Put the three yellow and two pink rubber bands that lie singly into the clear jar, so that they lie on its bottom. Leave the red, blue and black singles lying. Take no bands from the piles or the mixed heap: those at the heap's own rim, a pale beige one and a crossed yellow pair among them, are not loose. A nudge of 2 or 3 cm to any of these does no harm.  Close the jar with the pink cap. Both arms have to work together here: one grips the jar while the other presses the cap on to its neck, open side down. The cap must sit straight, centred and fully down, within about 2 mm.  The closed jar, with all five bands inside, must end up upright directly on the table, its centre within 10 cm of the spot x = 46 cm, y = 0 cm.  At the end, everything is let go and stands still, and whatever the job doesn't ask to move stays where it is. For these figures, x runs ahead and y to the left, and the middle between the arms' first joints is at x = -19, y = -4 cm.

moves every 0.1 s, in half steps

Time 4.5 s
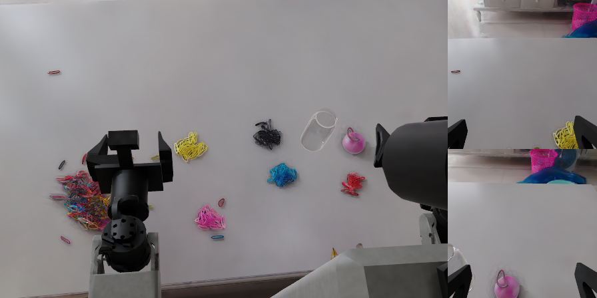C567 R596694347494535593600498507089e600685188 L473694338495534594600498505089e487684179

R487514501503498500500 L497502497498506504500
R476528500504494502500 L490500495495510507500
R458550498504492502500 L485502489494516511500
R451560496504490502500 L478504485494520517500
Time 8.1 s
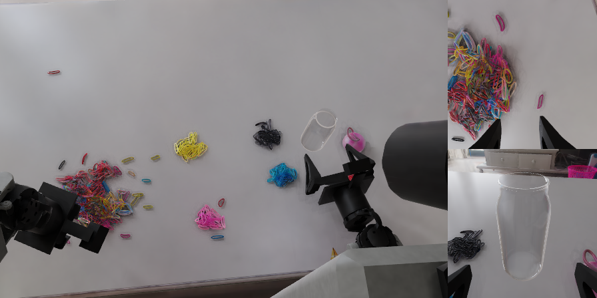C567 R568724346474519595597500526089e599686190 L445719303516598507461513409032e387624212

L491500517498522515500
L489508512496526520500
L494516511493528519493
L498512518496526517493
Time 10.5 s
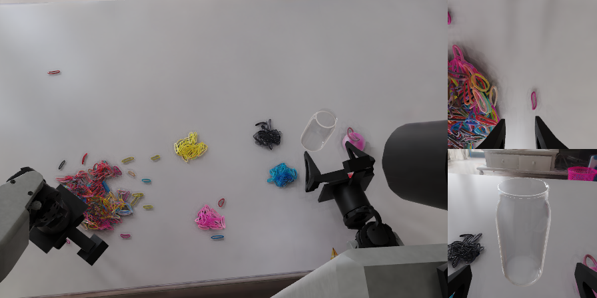C567 R568723348474518595596500526088e599687192 L440730304500600500440500420025e391635215

R493502528500500500495 L482544489
R493504531497500500494 L488540489
R493502531 L490530492
R491502529 L496520496
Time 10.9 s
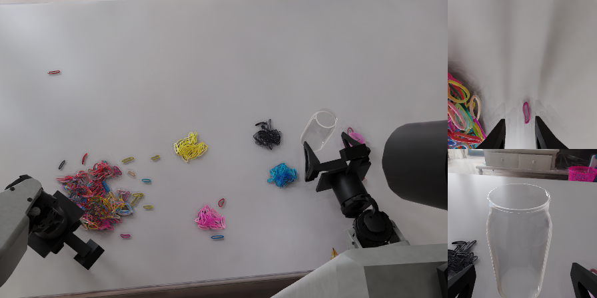C567 R567724353474519595596500526082e599688196 L438736303500600500440500420025e393637214

R490504528 L499514496
R490504528500500500495 L502512496
R490504528500500500495 L502512496
R492504521 L500512497
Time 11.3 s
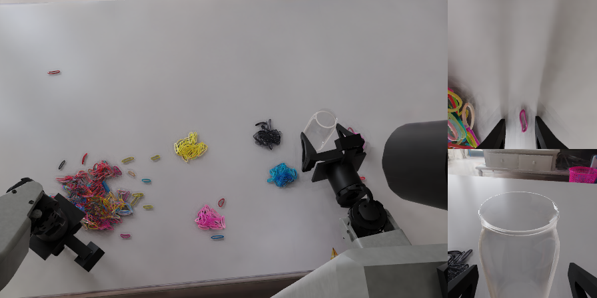C567 R566724358474519595596500526077e597690202 L438738302500600500440500420025e393638214

R495502515 L499512499
R497504506500500500495e508502509 L500512497500498500495
R497504500500500500495e508500503 L500512497500498500495
R496504498500498500492 L499512496500498500492
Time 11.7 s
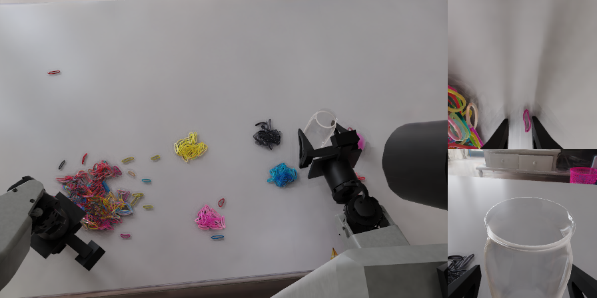C567 R564724360474519595596500527071e597691204 L438738303501600500439500421018e394639214

R504504499499500501492 L497510494499498499492
R503504500499500501492 L497510494499498501493
R503500500500500500492 L495510491497500503495
R503500500500500500492 L495510494499500501495
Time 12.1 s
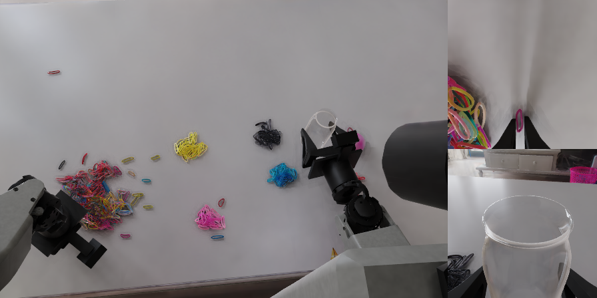C567 R564725360474519595596500526060e597691204 L439738304502600501440502420007e394640214

R503502500500500500492 L495510491499500501495
R500502500500500500492 L492508488
R500502500500500500492 L493508490
R500500500500500500495 L493508490
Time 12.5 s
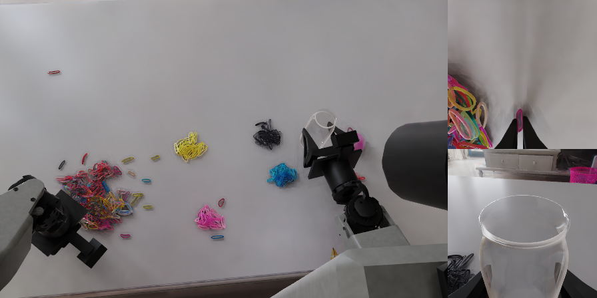C567 R564725360474519595596500526054e597691204 L439738304502600501439502420005e394640214

R500500500500500500495 L493508490497498503506
R500488500500500500506 L493488490
R500476500 L493470490
R500464500 L506444500
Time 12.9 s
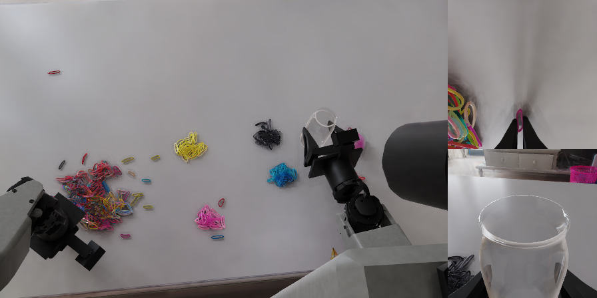C567 R564723360474520595596500527054e597691203 L438736302500600499441499419005e393638214

R500452500 L518424516
R500468497 L515446519
R500488497 L508476512
L504494502
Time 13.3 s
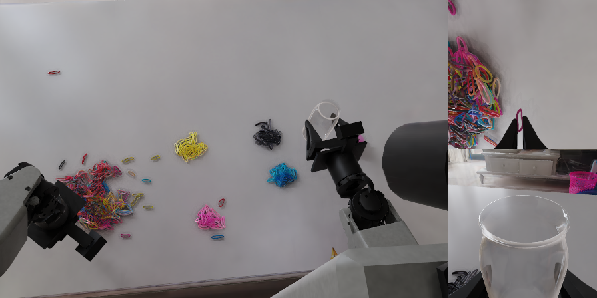C567 R564716361474518595596500527054e598690203 L440728305500600500440500420005e391635216

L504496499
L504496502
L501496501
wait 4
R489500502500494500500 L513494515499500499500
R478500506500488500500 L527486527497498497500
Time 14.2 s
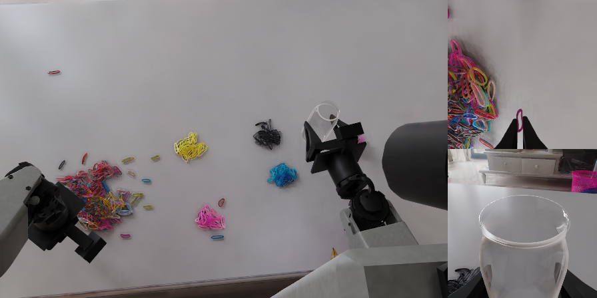C567 R563717360471519594596500529054e598691203 L440727304499600497440497420004e392636217

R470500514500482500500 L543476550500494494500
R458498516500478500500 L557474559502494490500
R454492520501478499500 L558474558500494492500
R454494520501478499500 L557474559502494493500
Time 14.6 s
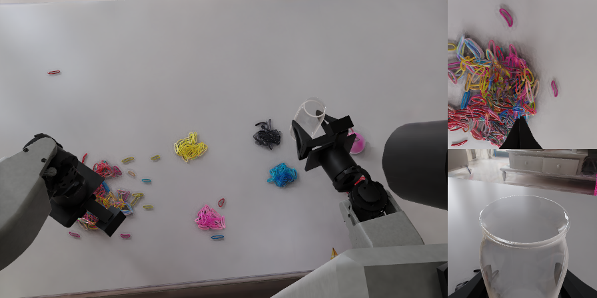C567 R556718362460519589591501541054e602691208 L448723313503600496443499418000e397645221

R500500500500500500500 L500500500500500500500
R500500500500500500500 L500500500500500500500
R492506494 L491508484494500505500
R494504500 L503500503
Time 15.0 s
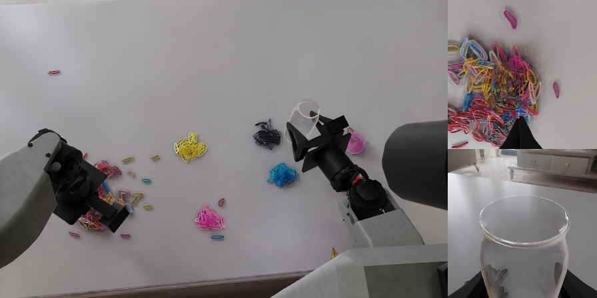C567 R554719361455520587589501546054e603692209 L450723314502600494444496417000e398648223

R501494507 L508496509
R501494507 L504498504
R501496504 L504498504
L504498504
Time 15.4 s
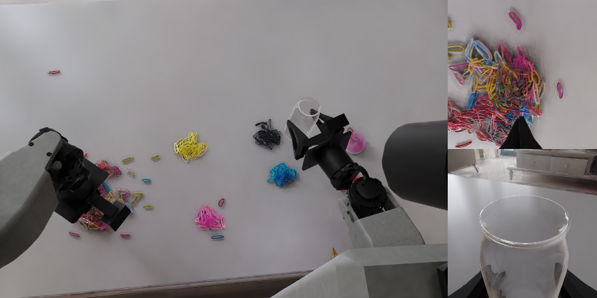C567 R554718362455520587589501545054e603692210 L450723314503600495444497417000e399648223

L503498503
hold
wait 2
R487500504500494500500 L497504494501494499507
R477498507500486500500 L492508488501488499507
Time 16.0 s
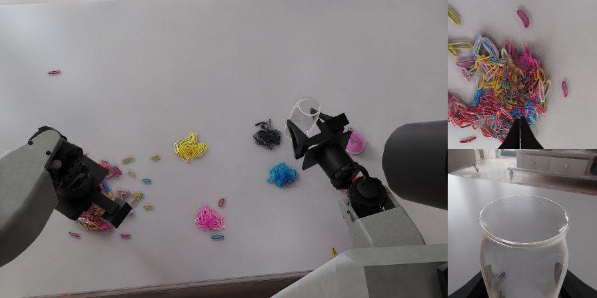C567 R553718363454520587588501547054e604692211 L450722316504600498446500416002e399648222

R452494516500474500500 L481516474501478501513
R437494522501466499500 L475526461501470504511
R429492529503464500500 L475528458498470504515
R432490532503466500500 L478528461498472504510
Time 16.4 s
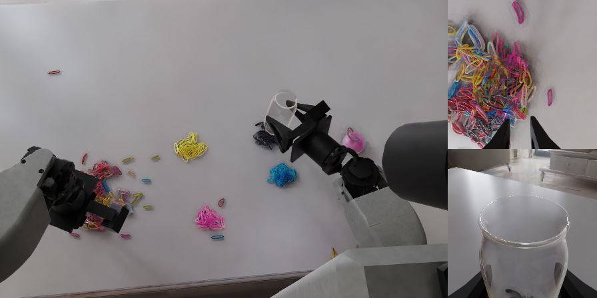C567 R540717366435519574575501566054e607693222 L447726311502600500465501406019e398647217

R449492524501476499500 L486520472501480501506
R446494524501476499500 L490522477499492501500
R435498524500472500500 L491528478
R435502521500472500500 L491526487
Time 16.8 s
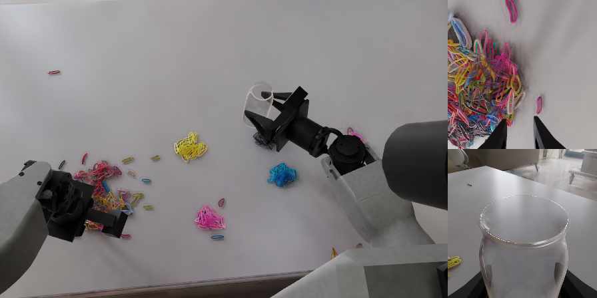C567 R529718370423520560562501579054e607694235 L446729308502600501471502404022e398646214

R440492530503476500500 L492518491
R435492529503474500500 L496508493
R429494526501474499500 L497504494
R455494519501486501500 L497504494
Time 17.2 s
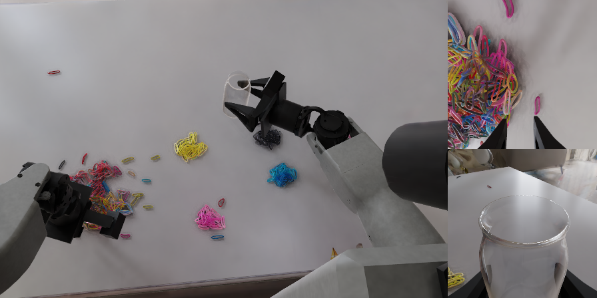C567 R518717375414520547548500588054e605693249 L445730308502600501471501404022e398646213

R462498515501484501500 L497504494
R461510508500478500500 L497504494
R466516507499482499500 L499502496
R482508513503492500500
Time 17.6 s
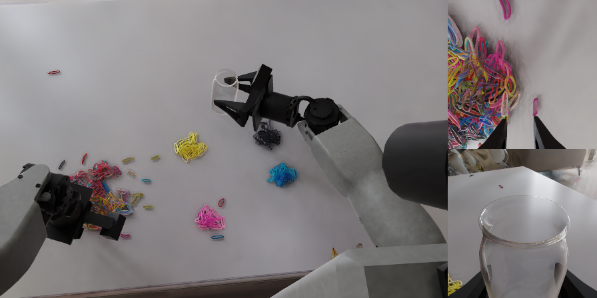C567 R512719377410519538539500592054e602691257 L445730307502600501471501404022e398646213

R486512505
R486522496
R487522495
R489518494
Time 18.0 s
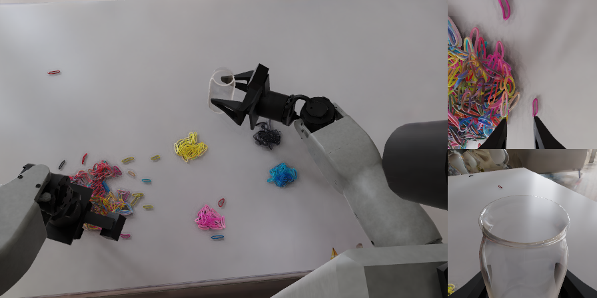C567 R511721378409519538538499592054e601691259 L445730307502600500471501404022e398646213

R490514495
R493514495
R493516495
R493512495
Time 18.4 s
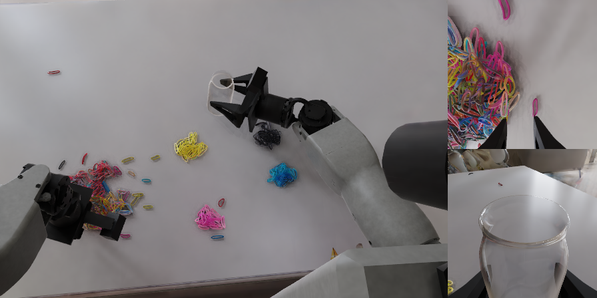C567 R510724378409518538538500592054e600691259 L445730307502600500471501404022e398646213

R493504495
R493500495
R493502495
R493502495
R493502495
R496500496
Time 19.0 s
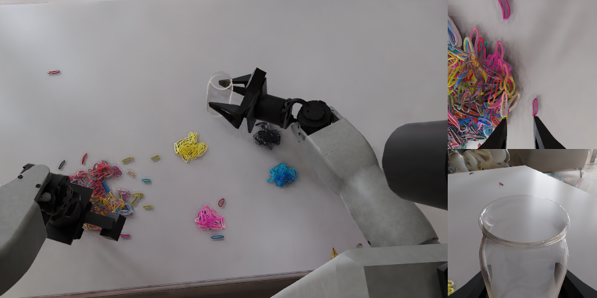C567 R510724378409518537538500593054e600691260 L445730307502600500471501404022e398646213

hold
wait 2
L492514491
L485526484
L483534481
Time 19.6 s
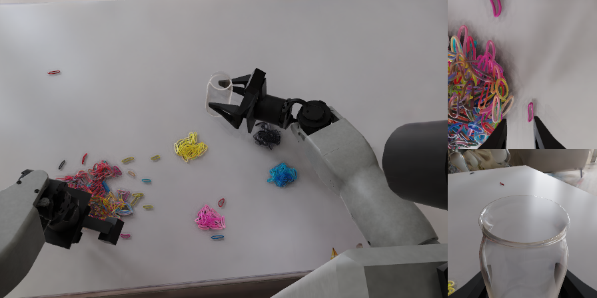C567 R510724378409518537538500593054e600691260 L444734305502600501471501404022e398646212

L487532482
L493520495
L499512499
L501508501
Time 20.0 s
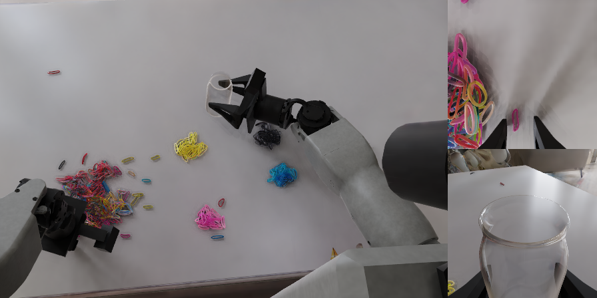C567 R510724378409518537537500593054e600691260 L441737303501600500471500404022e398646211

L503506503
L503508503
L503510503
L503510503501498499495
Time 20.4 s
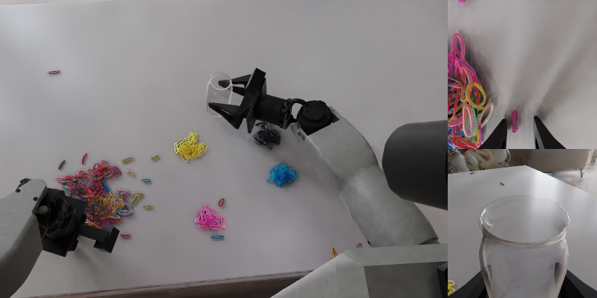C567 R510724378409518537537500593054e600691260 L441738303501600499471500404021e399646211

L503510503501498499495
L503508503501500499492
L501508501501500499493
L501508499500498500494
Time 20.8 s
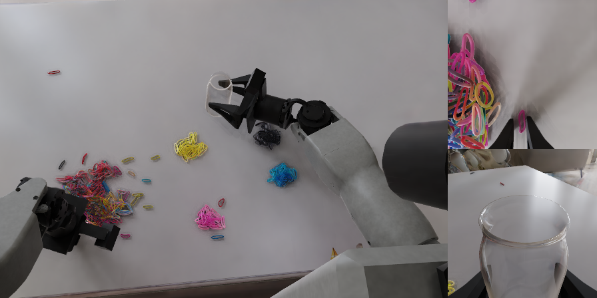C567 R510724378409518537537499593054e600691260 L442738305502600501471501404011e399646211

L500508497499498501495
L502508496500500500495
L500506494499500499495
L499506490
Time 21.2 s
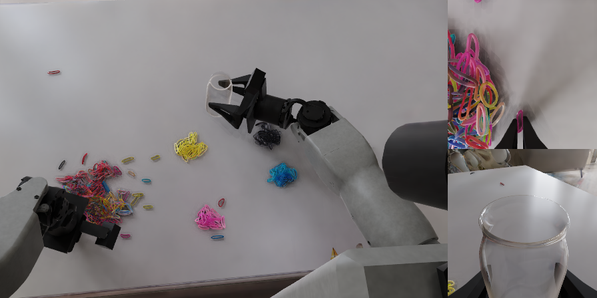C567 R510724378409518537537499593054e600691260 L442738305502600502470502404005e399647211

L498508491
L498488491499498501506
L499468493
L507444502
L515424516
